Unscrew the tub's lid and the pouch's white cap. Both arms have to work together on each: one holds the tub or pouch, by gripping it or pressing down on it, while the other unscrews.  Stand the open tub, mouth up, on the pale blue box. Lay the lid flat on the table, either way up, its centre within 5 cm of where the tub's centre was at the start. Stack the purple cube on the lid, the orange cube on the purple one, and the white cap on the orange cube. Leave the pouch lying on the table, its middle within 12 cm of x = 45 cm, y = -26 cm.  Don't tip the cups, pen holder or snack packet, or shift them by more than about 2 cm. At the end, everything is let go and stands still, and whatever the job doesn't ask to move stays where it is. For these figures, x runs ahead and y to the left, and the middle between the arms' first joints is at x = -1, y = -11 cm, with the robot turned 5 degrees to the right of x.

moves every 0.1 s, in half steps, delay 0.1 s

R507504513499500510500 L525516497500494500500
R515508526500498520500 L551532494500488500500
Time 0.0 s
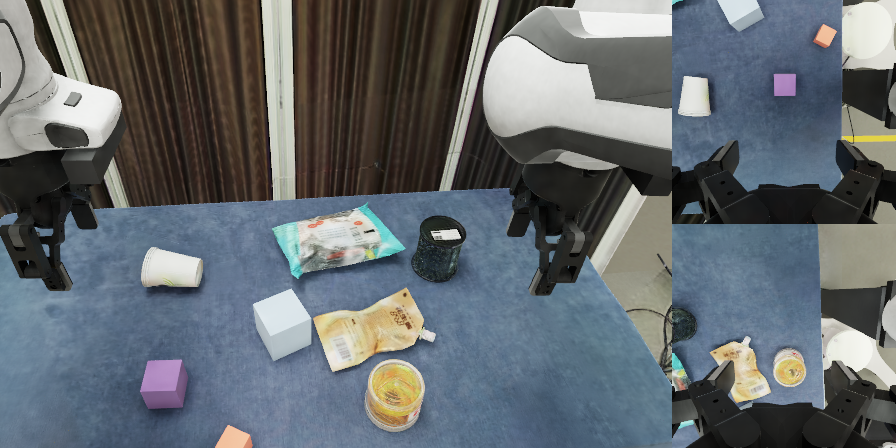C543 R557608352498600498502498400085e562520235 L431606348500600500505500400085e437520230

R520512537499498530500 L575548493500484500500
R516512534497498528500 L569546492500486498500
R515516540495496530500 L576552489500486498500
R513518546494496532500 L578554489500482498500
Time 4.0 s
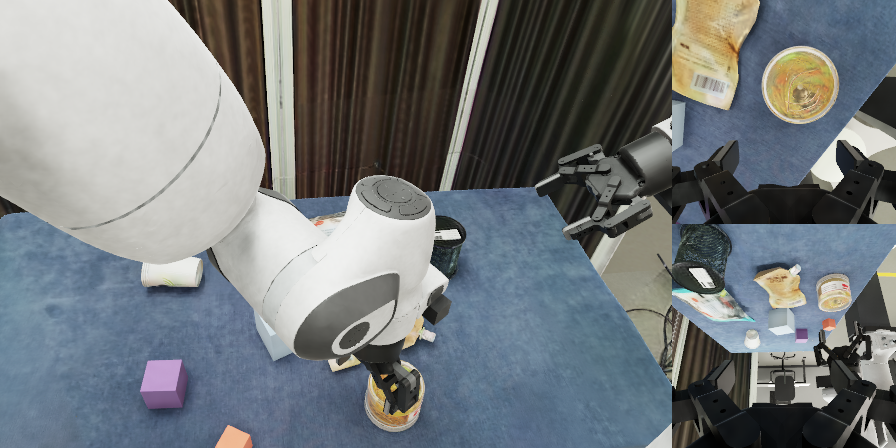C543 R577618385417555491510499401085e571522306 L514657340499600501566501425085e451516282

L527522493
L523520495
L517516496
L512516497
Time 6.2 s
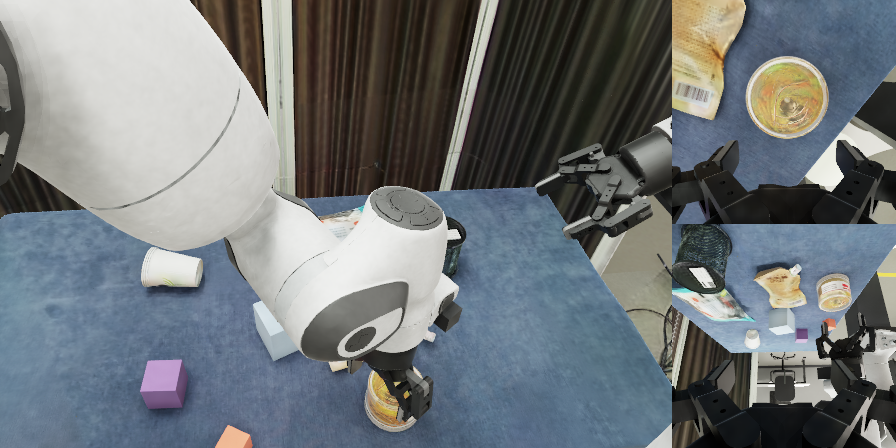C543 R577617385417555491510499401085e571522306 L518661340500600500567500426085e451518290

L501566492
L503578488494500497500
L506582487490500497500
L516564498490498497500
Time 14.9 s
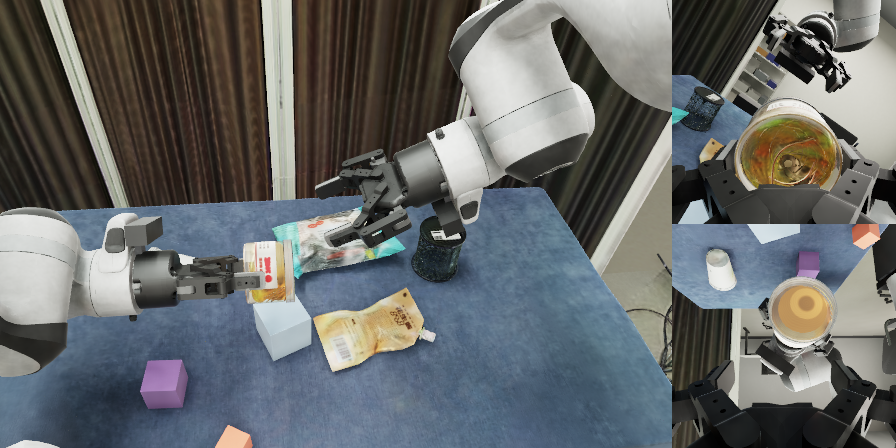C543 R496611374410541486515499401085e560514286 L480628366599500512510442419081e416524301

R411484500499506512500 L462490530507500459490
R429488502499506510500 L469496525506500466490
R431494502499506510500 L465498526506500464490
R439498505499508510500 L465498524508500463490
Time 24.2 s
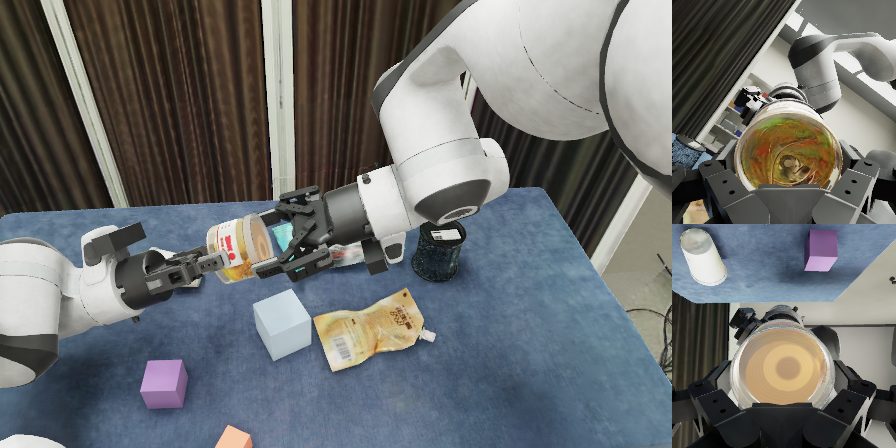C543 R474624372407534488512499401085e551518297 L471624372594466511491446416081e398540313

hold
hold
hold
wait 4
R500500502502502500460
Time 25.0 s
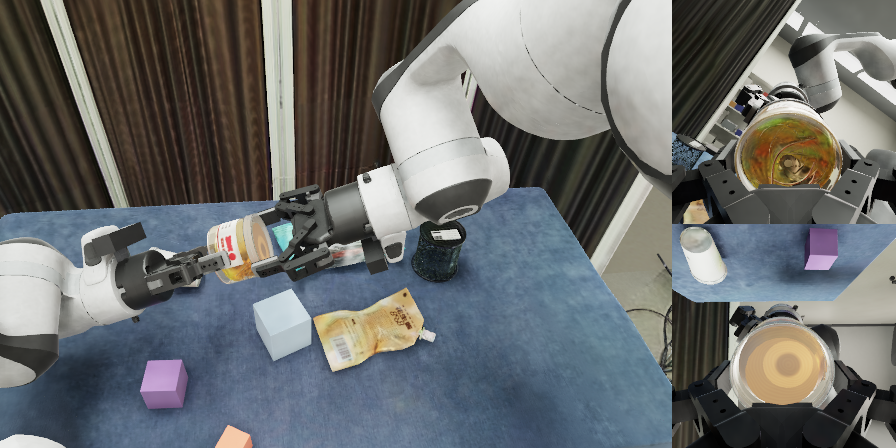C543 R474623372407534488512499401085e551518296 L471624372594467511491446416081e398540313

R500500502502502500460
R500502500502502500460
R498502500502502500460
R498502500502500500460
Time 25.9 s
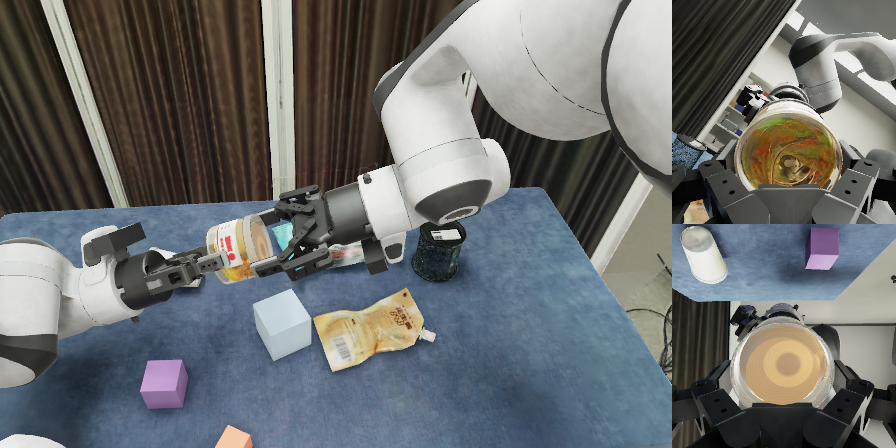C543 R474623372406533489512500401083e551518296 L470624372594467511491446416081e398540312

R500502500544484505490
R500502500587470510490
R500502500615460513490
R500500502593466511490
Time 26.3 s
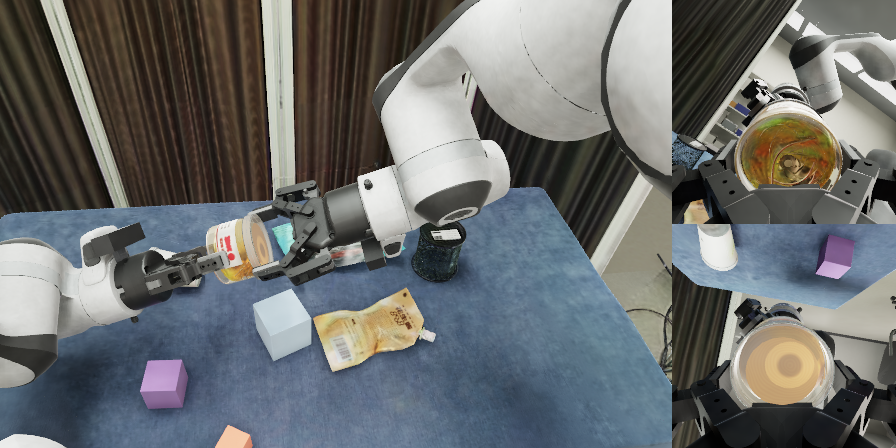C543 R474623372406533489520525405083e551518296 L470625372594467511491446416081e397540312

R502500502600464510490
R502500502611460511490
R502500502623456512490
R502500504596466509490
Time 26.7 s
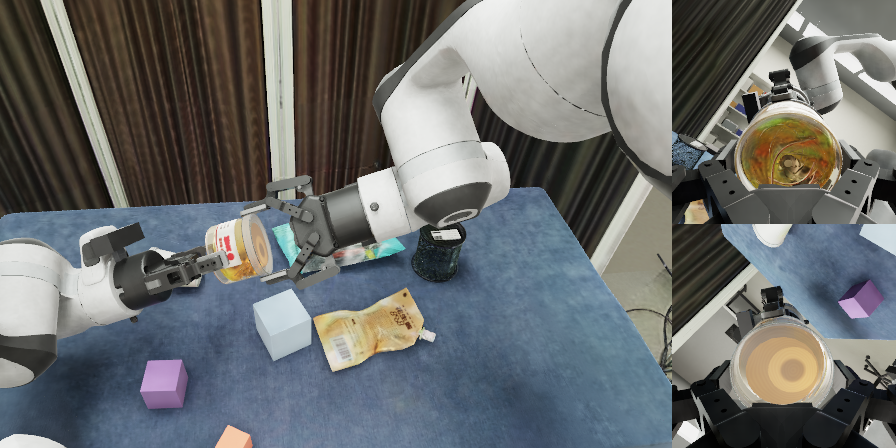C543 R474624372406533489533578446083e551518296 L470625372594467512491446416081e397540312

R502498504600464510490
R502498504611460511490
R502498504623456512490
R500498504594466509490
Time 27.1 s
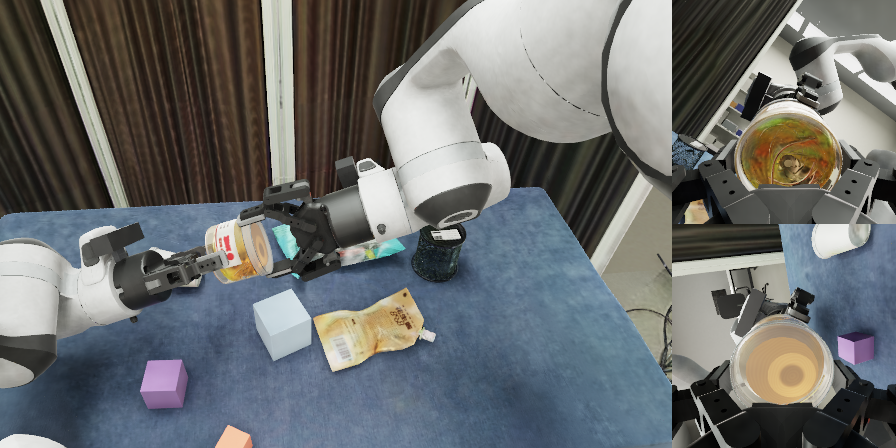C543 R474624372406533489534594496083e551518296 L470624372594467512491446416081e397540312

R500496504600464510490
R500496504568474506490
R500496504542484505490
R508494503518492502490 L506500499
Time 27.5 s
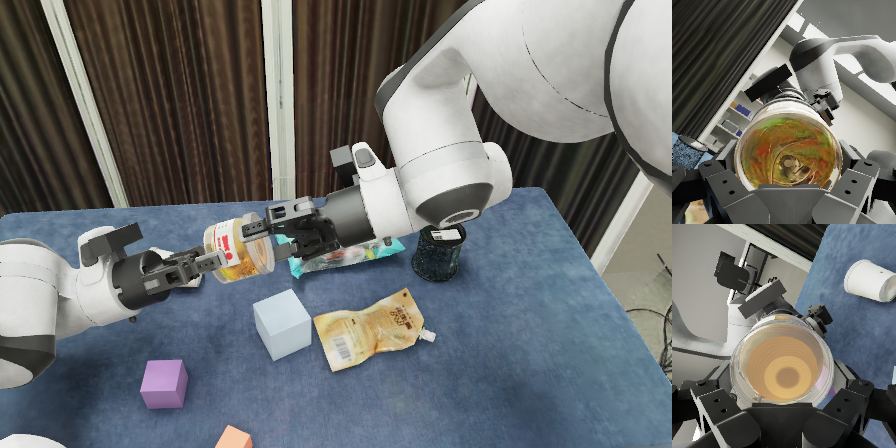C543 R474624372406533490526586543083e552518296 L469624372593466512491446416081e397540312

R516492504506496501490 L506500499
R524488505 L506500499
R522488505 L506500499
R525486507
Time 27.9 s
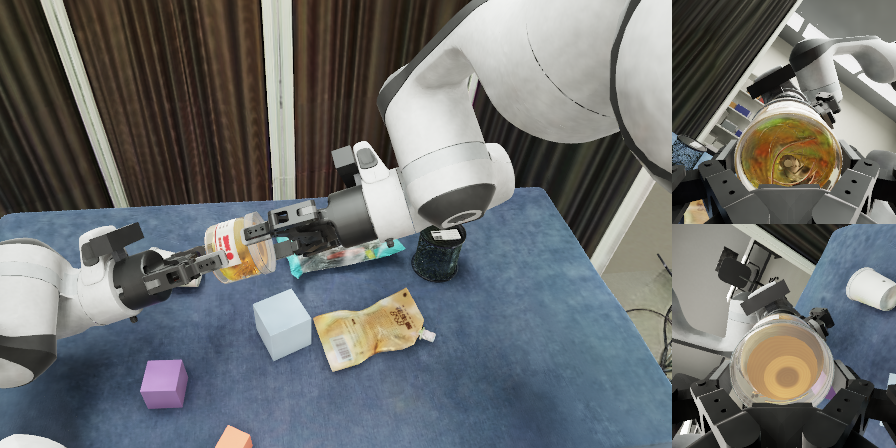C543 R475623372406533491525584548083e552517296 L470624372593466511491446416081e397540312

R527486509
R531484510
R533484510 L496504502
R535484510 L496504502
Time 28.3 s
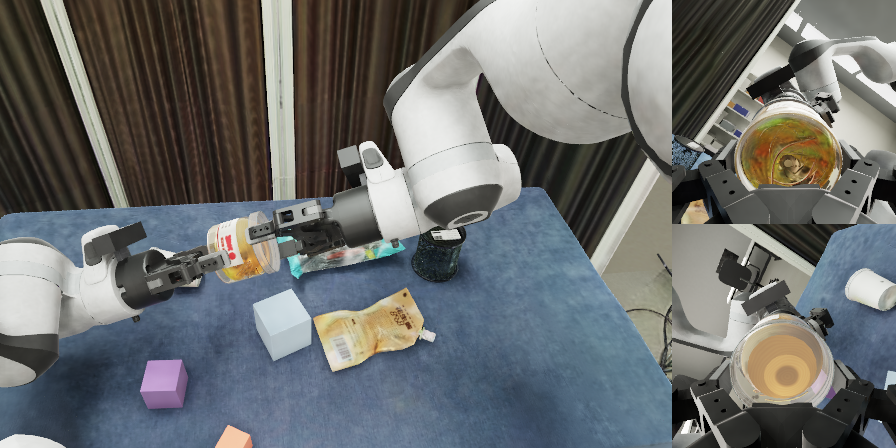C543 R477622372406532492524584548083e553517295 L471624372594466511490446416081e398540312

R531490508498494496490 L496502502
R528502503497494494490
R524508501497494494490
R520512500495494493490
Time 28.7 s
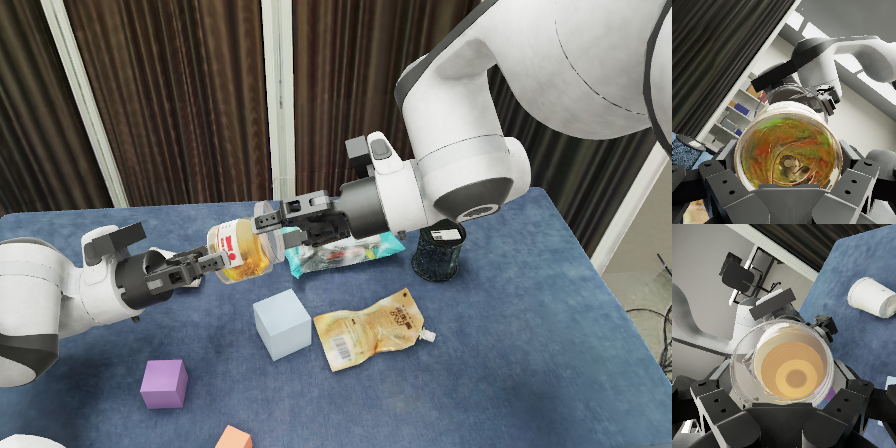C543 R478619373405531492524584550083e554516293 L471624372594467511491446416081e398540312

R520512500495494493490
R520512500495494493490
R518510502495496495490
R511508505496498496490
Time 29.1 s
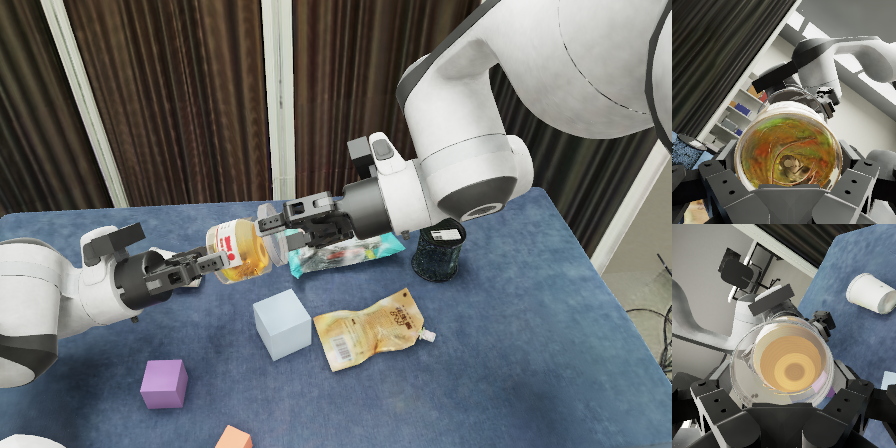C543 R480620372406533490524583550083e554516293 L470625372594467511491446416081e398540312

R503504506
R495504505
R494504503
R494504501
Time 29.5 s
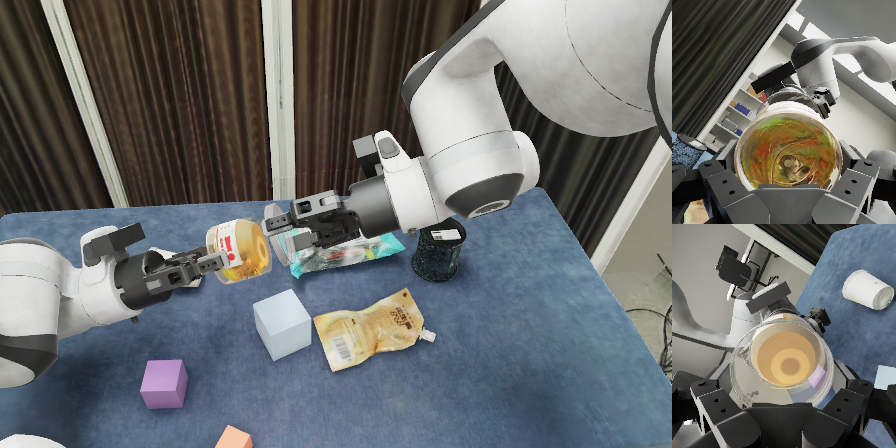C543 R482620373406534490525584549083e555516293 L470625372594467511491446416081e398540312

R494506501
R496506502
R498508504
R500508504
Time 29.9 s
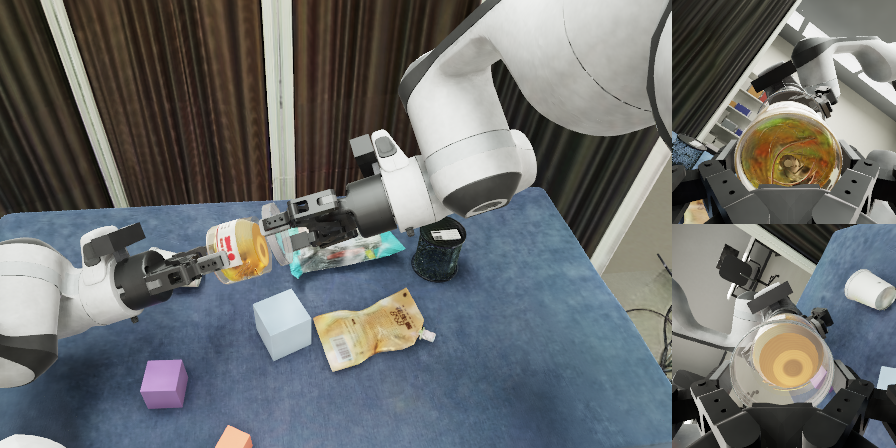C543 R481620372406534489525584549083e555516294 L470625372594467511491446416081e398540312

R500506504
R500506504
R500504504
hold
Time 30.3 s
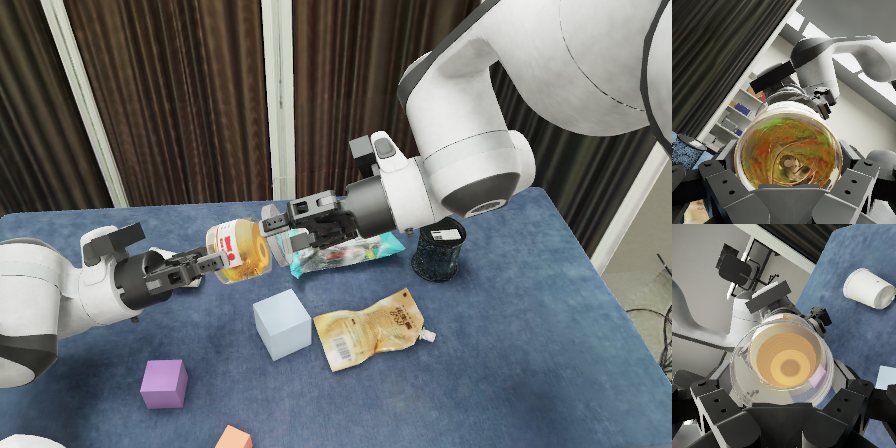C543 R481621373407534489525584548083e554517294 L470625372594467511491446416081e398540312

hold
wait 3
R527504493499502494490
R556510488498504484490
R567530474497508471490
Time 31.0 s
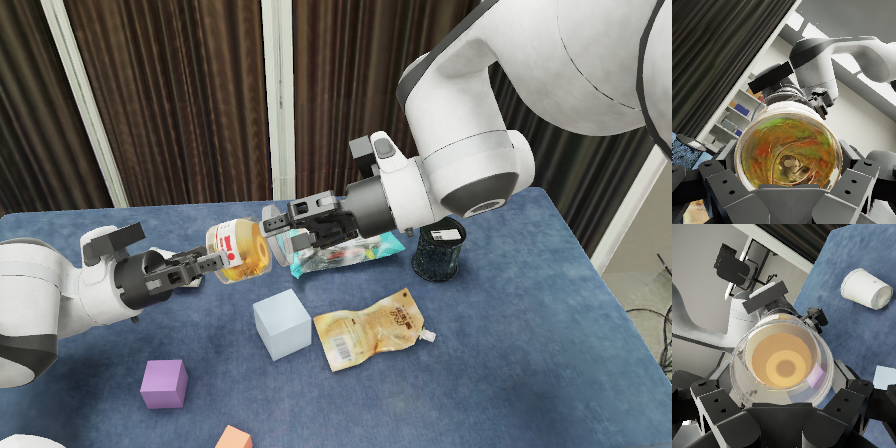C543 R482622373407536489527583549083e554517294 L470624372594466511491446416081e398540312

R571544458496512461490
R567550439497514455490
R561550427498512451490
R555548422498512451490
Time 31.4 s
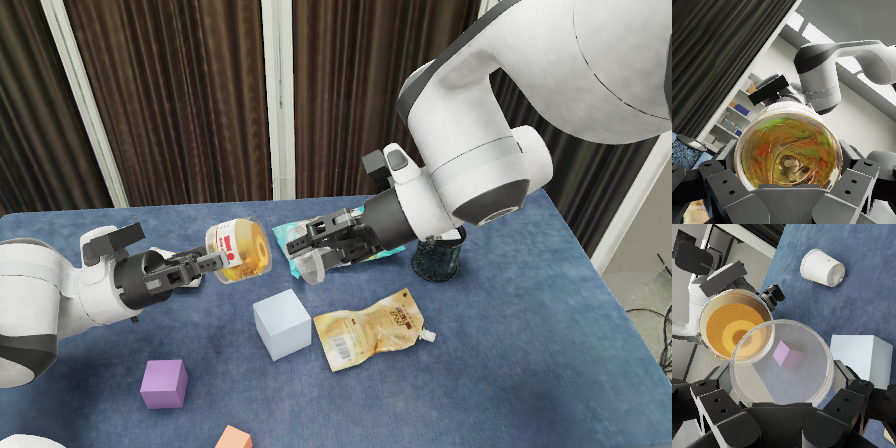C543 R492632372416554493545577545083e556516291 L470624372594466511491446416081e398540312

R551548421498512451490
R551550423498514451490
R553554426498514451490
R555556426498514451490
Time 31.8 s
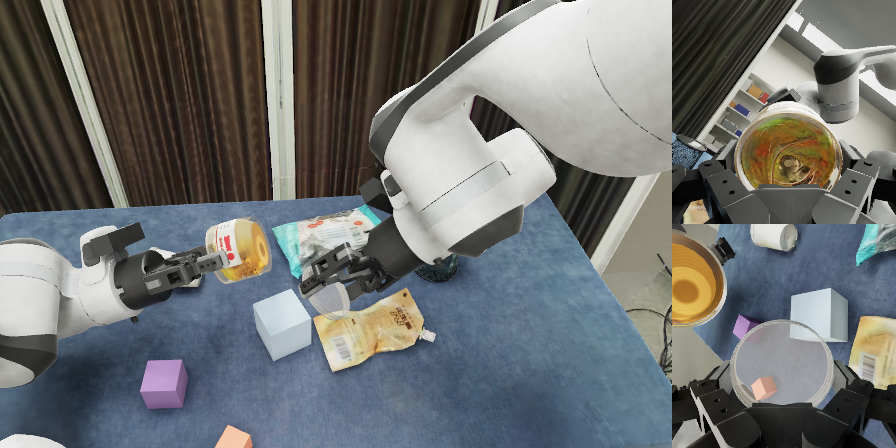C543 R499642364432573497566563541083e556514284 L470624372594466511491446416081e398540312

R557558428498512451490
R557558428498512451490
R558558430500514450490
R558558432500514450490
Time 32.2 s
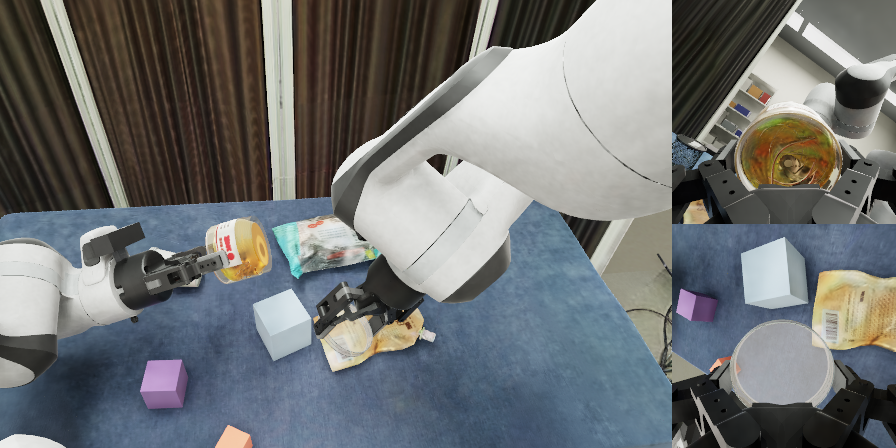C543 R507653356454589499583544536083e555514281 L470624372594466511491446416081e398540312

R558560432500514450490
R558564434500514452490
R560568436498514451490
R559574446497514457490
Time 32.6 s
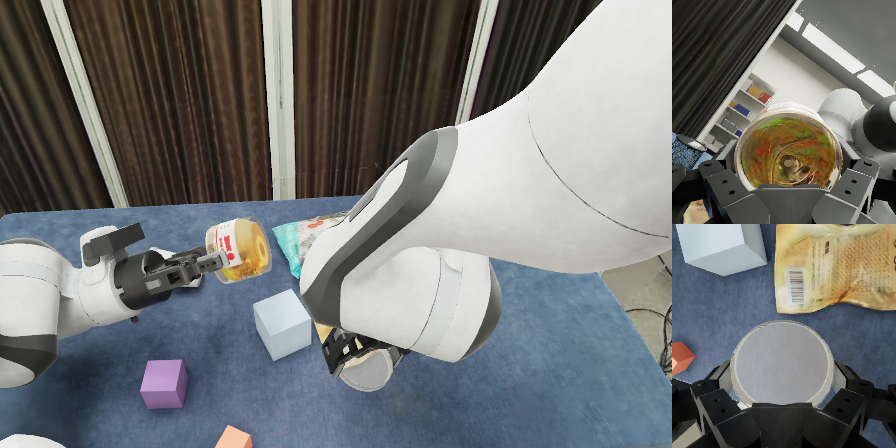C543 R514662348478598500593520530083e553514281 L470624372594466511491446416081e397540312

R553574458498512464490
R544568469497510473490
R531562479498508484490
R520554486497508494490
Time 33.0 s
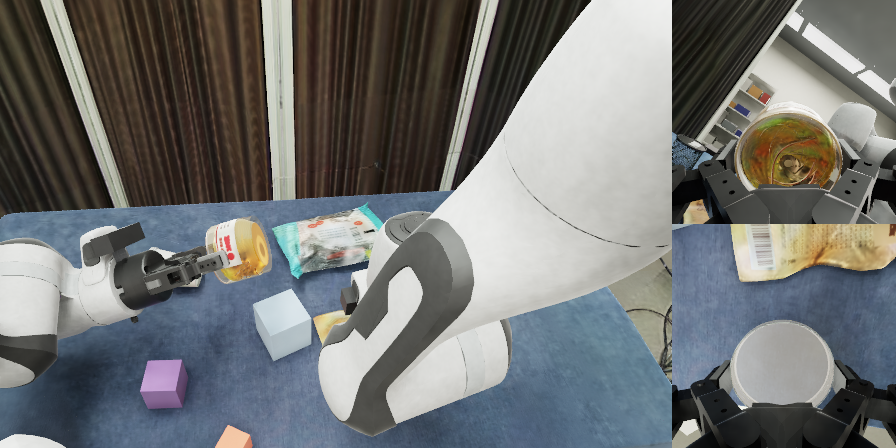C543 R520671342498600501596502527083e551515286 L470624372593466511491446416081e397540312

R515546492498506498490
R514538498
R512532501
R510530501
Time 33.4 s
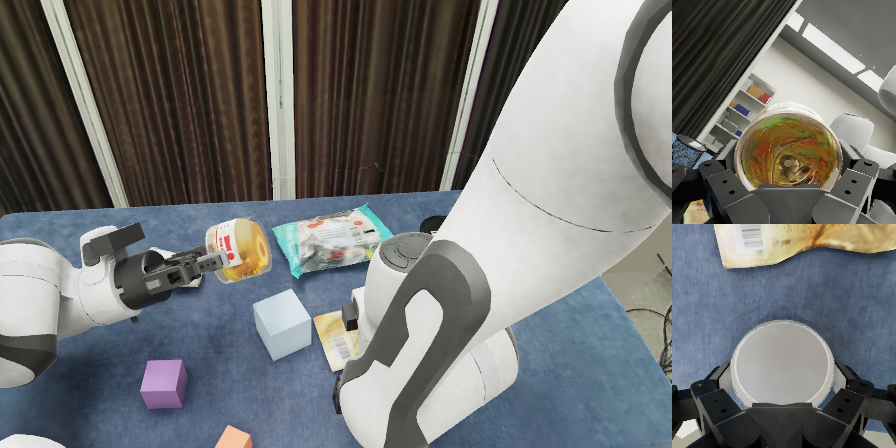C543 R521677341499600500597501525083e549517294 L470624372593466511491446416081e397540312

R506528499
R502528496
R502524496
R502518496
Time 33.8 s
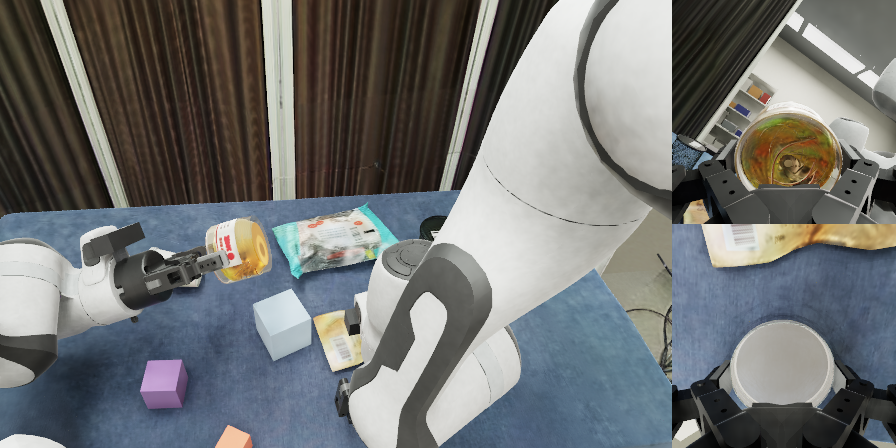C543 R522680341499600500597501525083e548519299 L470624372593466511491446416081e397540312

R504512498
R504508498
R506506499
R506504499
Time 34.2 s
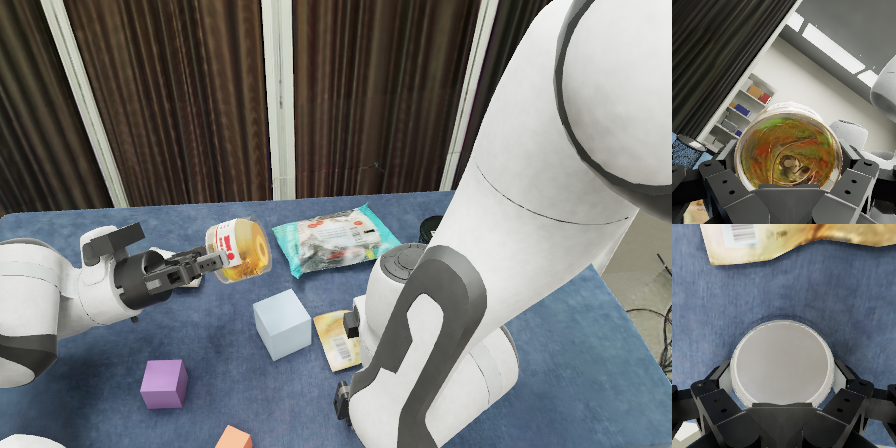C543 R522681341499600500597501525083e548520301 L470624372593466511491446416081e397540312

R504504498
R502504496
R500502496
R500502498
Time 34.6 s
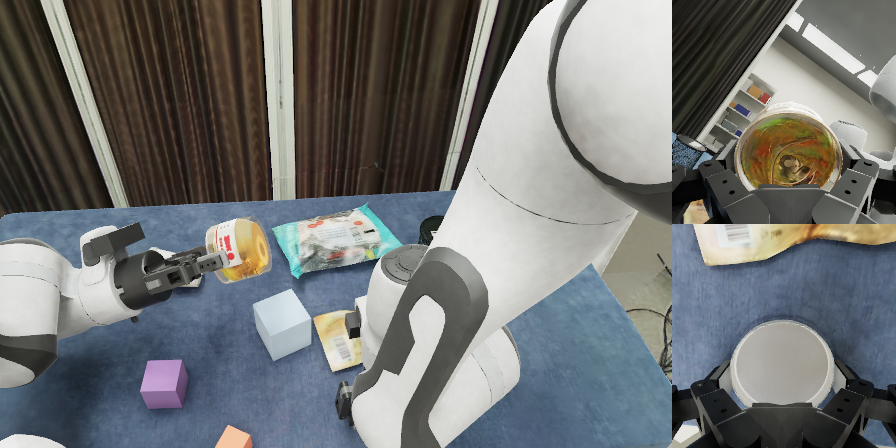C543 R522681341500600500597500524083e547520301 L470624372593466511491446416081e397540312

hold
hold
hold
R500498500500500500514
hold
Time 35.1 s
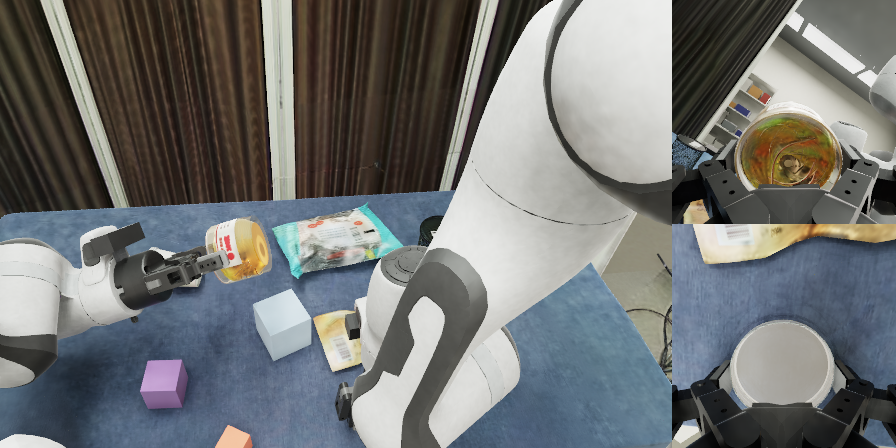C543 R522682341500600500597500524083e547520301 L470624372593466511491446416081e397540312

hold
hold
hold
hold
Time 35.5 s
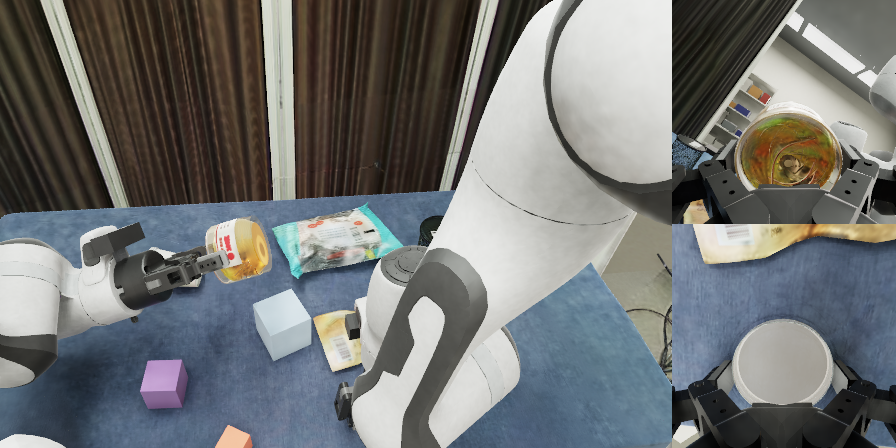C543 R522682341500600500597500524085e547520301 L470624372593466511491446416081e397540312

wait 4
R500474500
R500448500
R493428509491510505500
R490412519487520509500
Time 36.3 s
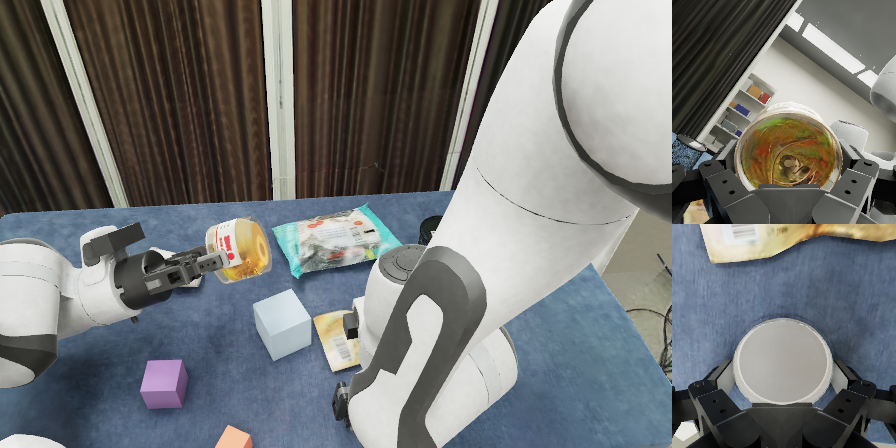C543 R521680340499600498597501523085e548519299 L470624372593466511491446416081e397540312

R483404526480528514500
R472406531476534519500
R466412530473536523500
R462420530471538525500
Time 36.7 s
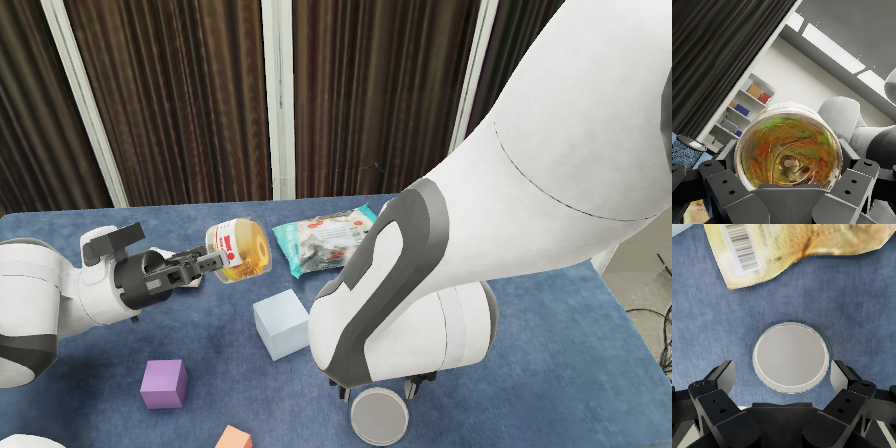C543 R518669344493599489599508507085e551515289 L470624372593466511491446416081e398540312

R461424528469538527500
R460426530469540527500
R458426529468540529500
R456424529468542529500
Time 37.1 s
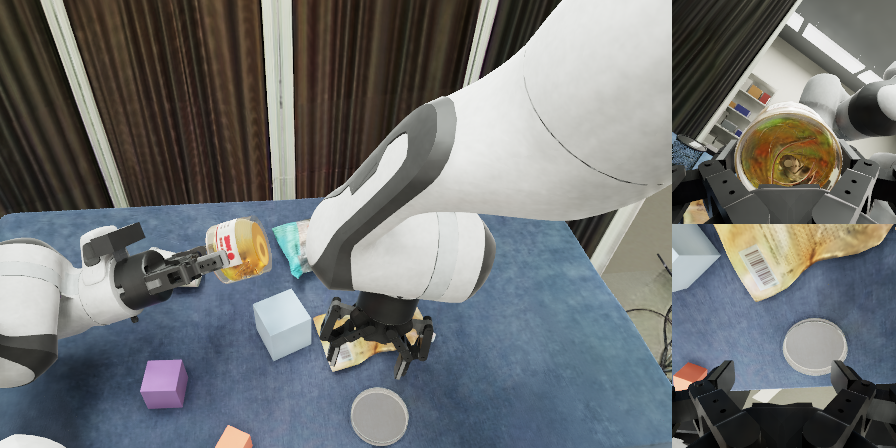C543 R513659348480595477597518486085e552515286 L470624372593466511491446416081e398540312

R452422529468542529500
R450422530468544529500
R448422530468544529500
R448424530467544528500
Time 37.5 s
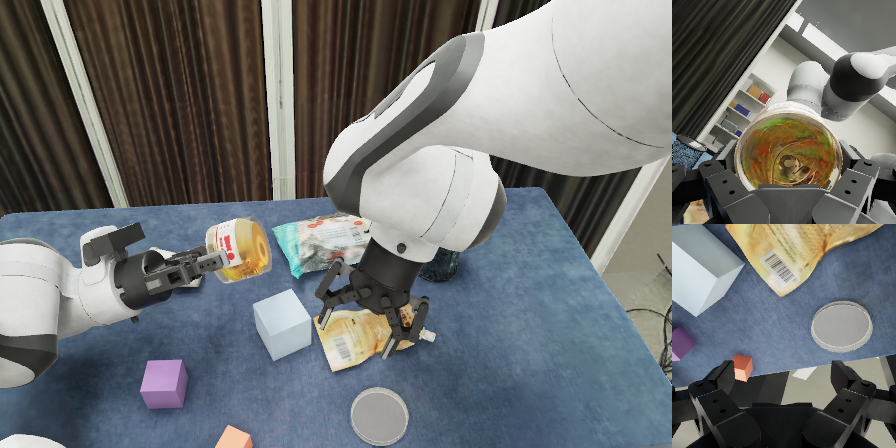C543 R508649353464588469590524463085e554515286 L470624372593466511491446416081e397540312

R448426532467544528500
R448426534466544530500
R445428536466542530500
R445430538466542530500
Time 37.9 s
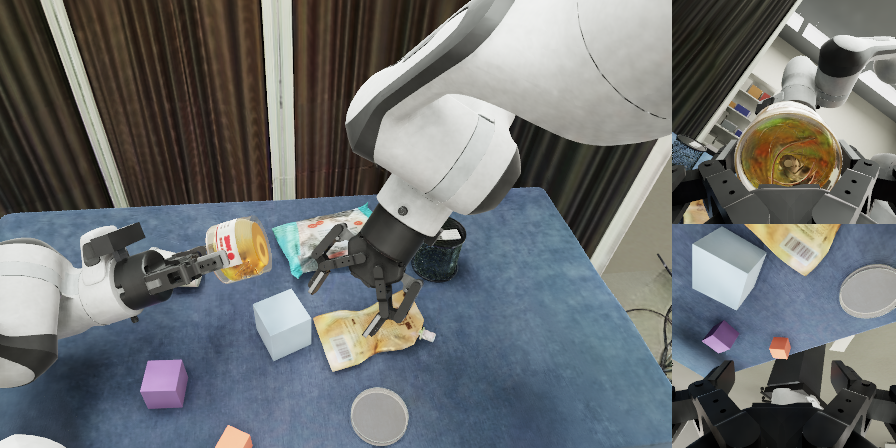C543 R503639357448578466577525441085e555515287 L470624372593466511491446416081e397540312

R445430540466542530500
R445430540468542533500
R445428542468542533500
R447428542468542533500
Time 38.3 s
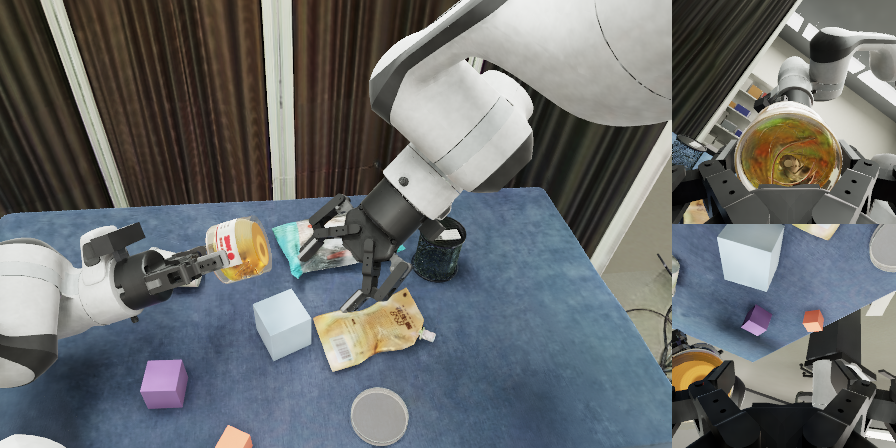C543 R497630361433566467559522423085e556515288 L470624372593466511491446416081e397540312

R447426542468542533500
R449424542468542533500
R449424542468542531500
R451422541468542531500
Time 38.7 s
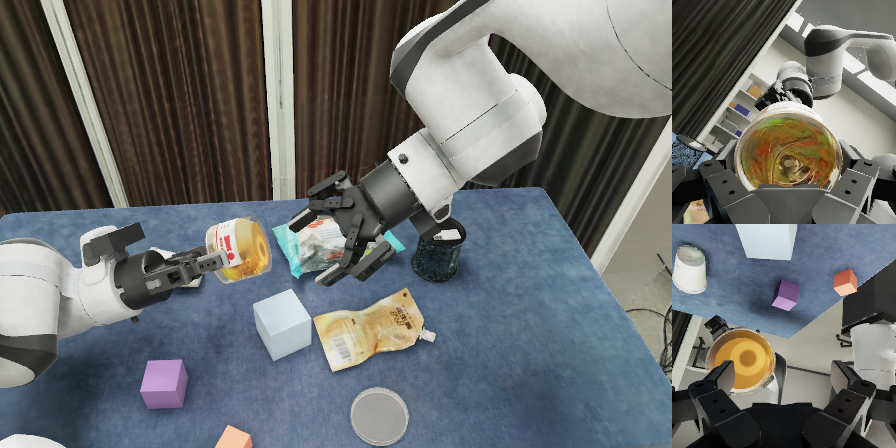C543 R491621367419553474539514409085e557515288 L470624372593466511491446416081e397540312

R449422538470542531500
R448424534472540531500
R449442522481528524500
R451462508490518517500
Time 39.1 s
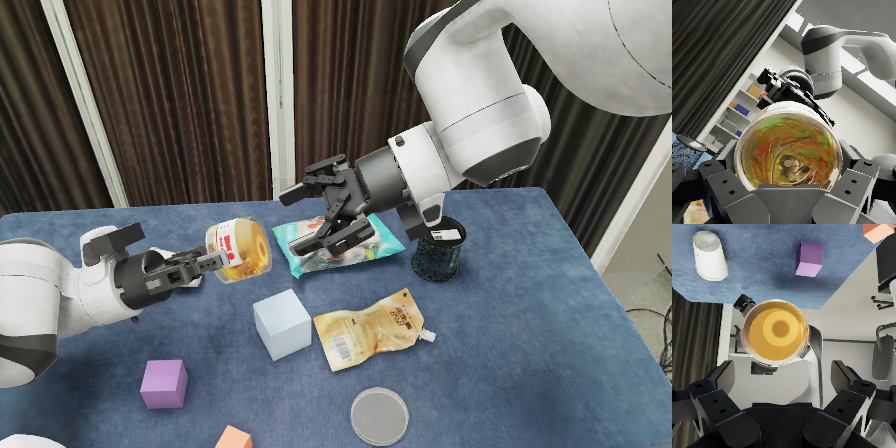C543 R485613373410540484519502402085e557515288 L470624372593466511491446416081e397540312

R452476496497510512500
R454482495499506508500
R458488495501506508500
R462490498501506506500
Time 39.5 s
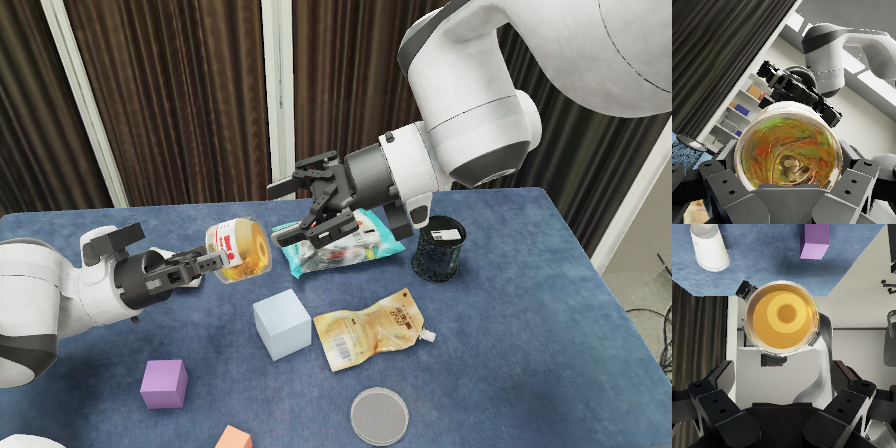C543 R480611373408536486515499401085e556515288 L470624372593466511491446416081e397540312

R464492498501506508500
R466494500501506506500
R470494501501506508500
R474492501501506506500
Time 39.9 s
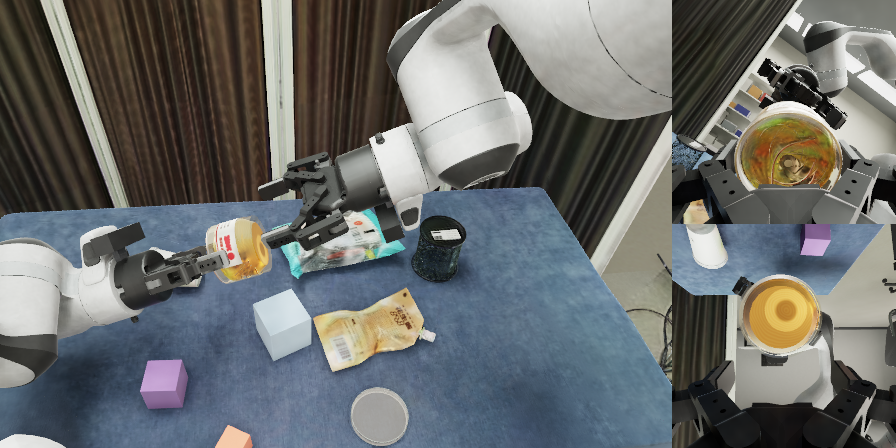C543 R477611372408536486515499401085e555515288 L470624372593466511491446416081e397540312

R478492501501506508500
R479492504501506506500
R481492504501506506500
R481492504501506506500
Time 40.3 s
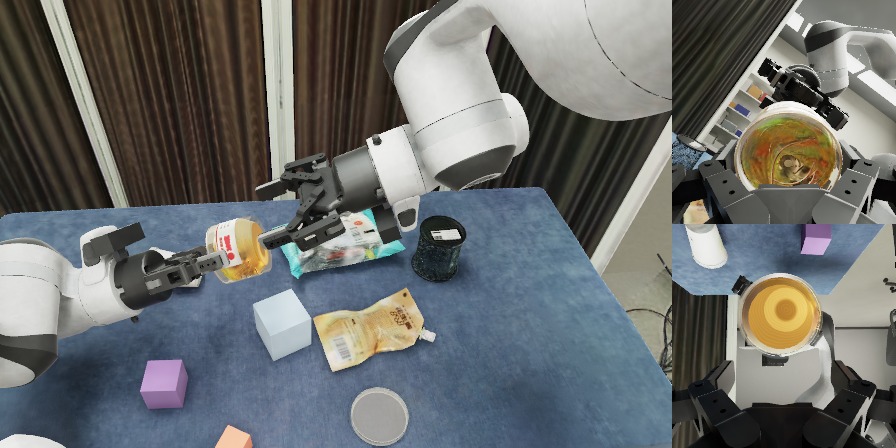C543 R477611372408536487514499401085e555515288 L470624372593466511491446416081e397540312

R484492500501504506500
R490496499
R496498500
hold
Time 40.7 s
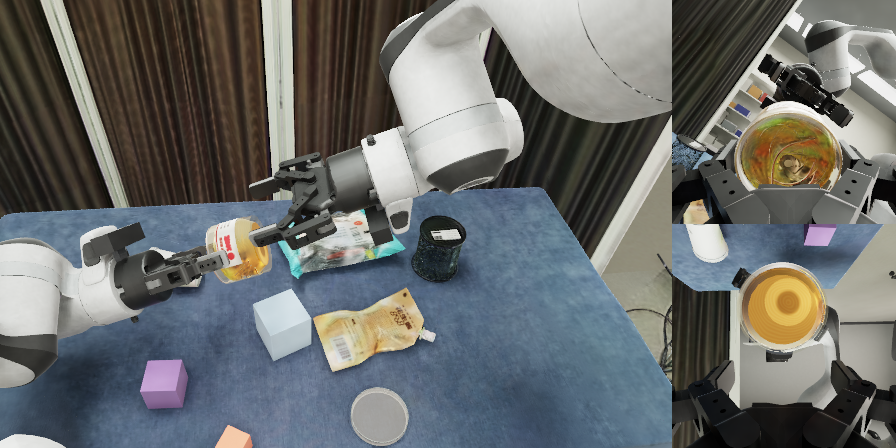C543 R474610373407534488512498401085e555515288 L470624372593466511491446416081e397540312

hold
hold
hold
hold
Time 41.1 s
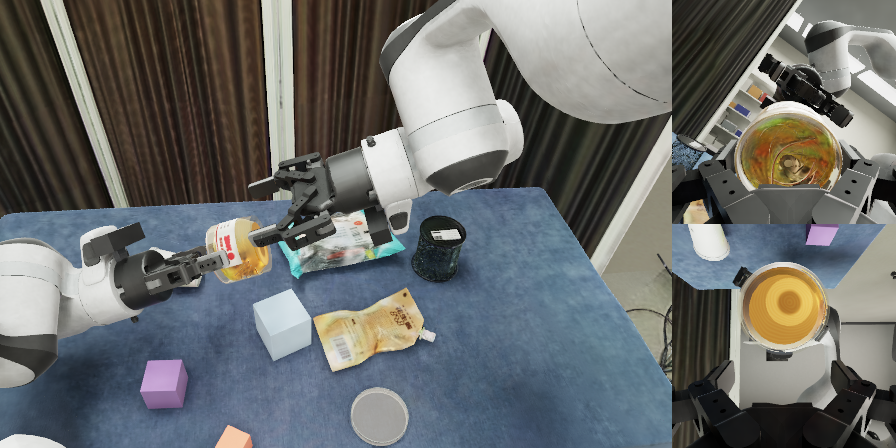C543 R474610373406533489512500401085e555515288 L470624372593466511491446416081e397540312

R474510497
R449520492500500504500
R443524491
R459534491
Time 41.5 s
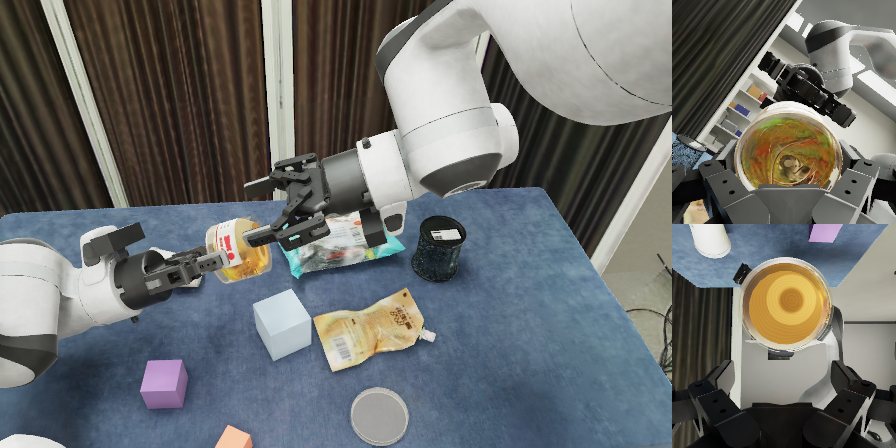C543 R471610372406532490511500401085e554515288 L470624372593466511491446416081e397540312

R482538498
R501542506
R509544511
R513542512
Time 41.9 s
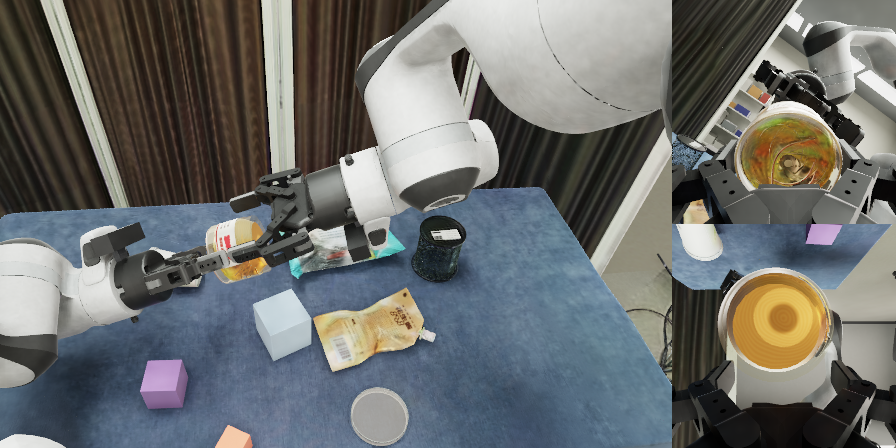C543 R468616370406533489512500401085e553516292 L470624372593466511491446416081e397540312

R513538512
R513532512
R511524509
R511524509
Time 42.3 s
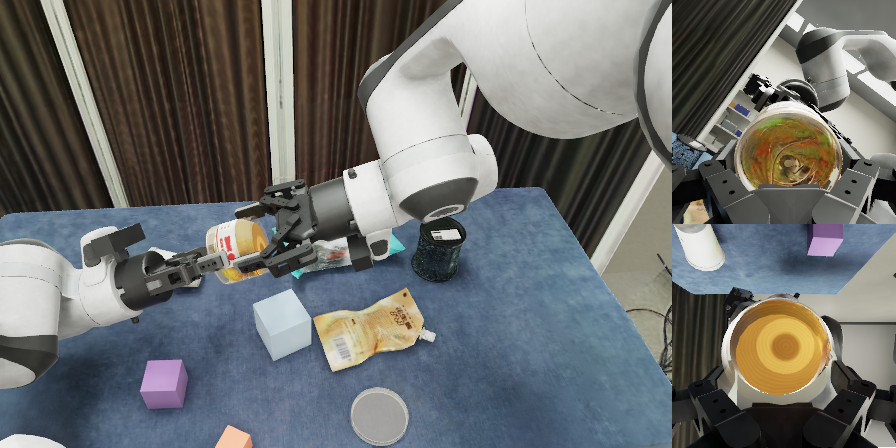C543 R469620371406532489511501401085e553517295 L470625372593466511491446416081e397540313

R509524507
R509524507
R511526507
R509526505
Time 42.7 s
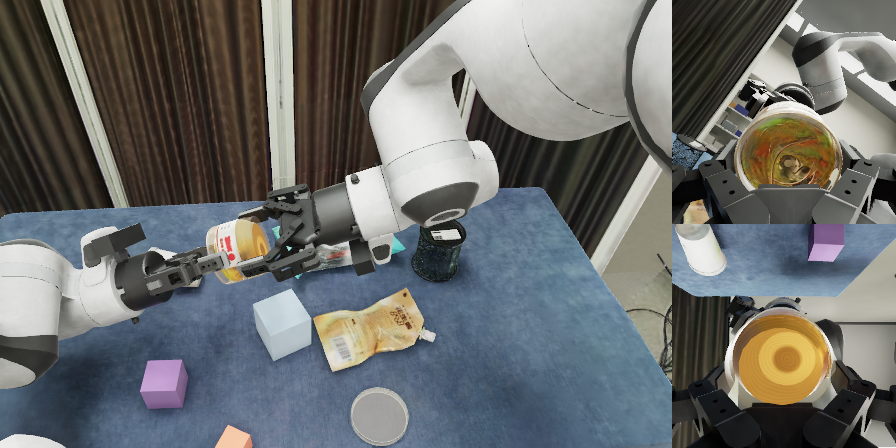C543 R470622371406532490511501401085e553518297 L470625372593466511491446416081e397540313

R509522505
R507518505
R505512505
R504510504
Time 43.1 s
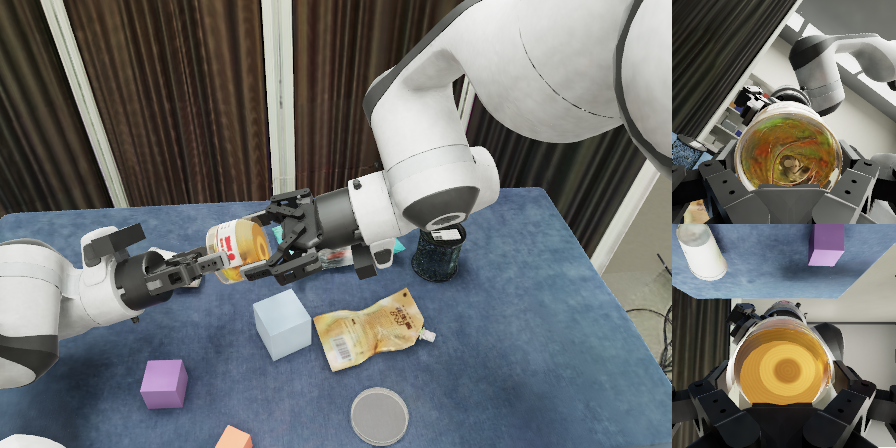C543 R470624372406532490511501401085e553518298 L470625372593466511491446416081e397540313

R504508504498498502460
R504508504498498502460
R504508502498498502460
R502508498498498500460
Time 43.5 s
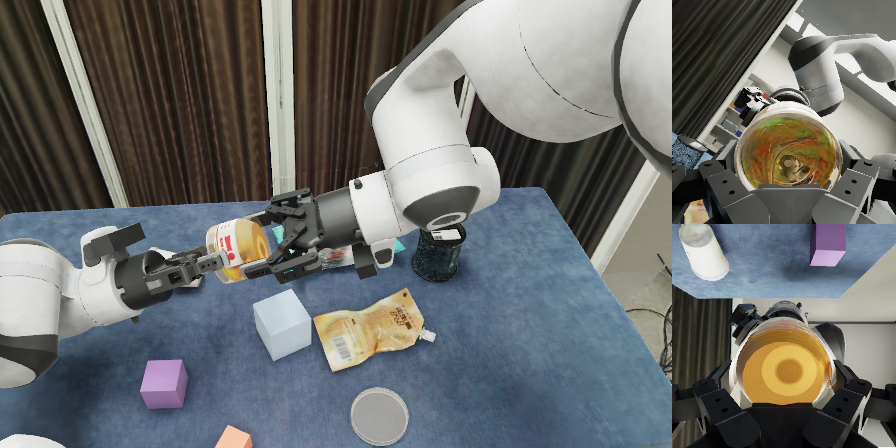C543 R471624372406532490510501401081e553518299 L470625372593466512491446416081e397540313

R502508498498498500460
R502508498498498500460 L500498496
R502506498 L500496496
R502506498 L500496496
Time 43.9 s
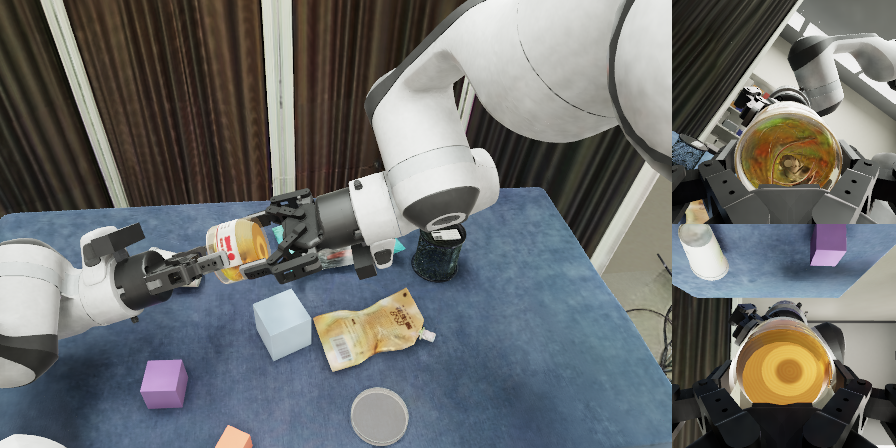C543 R470625372405531490511501401081e553519299 L470625372594467512491446416081e397540313

R502506498 L500496496
R504504496 L500494496
R504504496 L502494496
R504504496 L502494496
R504504496 L502494496
R504504496 L502494496
R504504496 L500494496
R504504496 L500494496
R504504498 L500494496
R502504498 L500494496
R502504498 L500494496
R502504498 L500494496
R502506498 L500496496
R504506498 L500496496
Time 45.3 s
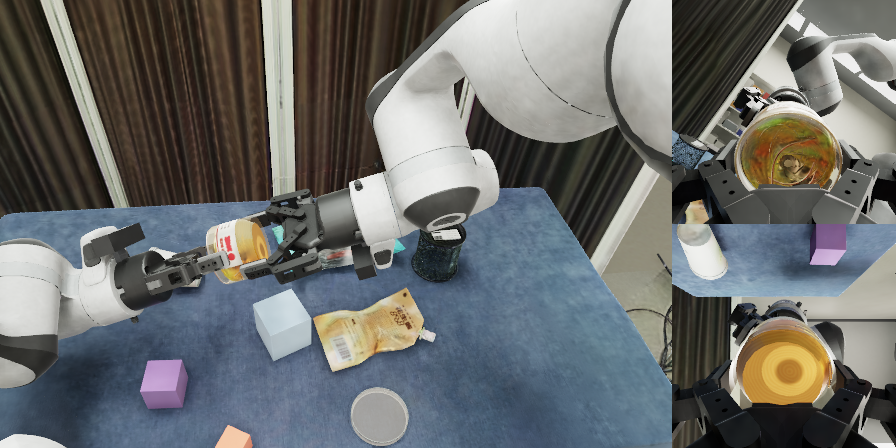C543 R470625372405530490511500401081e553519300 L470625372594467512491446416081e397540313

R504506498 L500496496
R502502498 L500500498500502498514
R502498500 L500504500
L492484513
L483466526
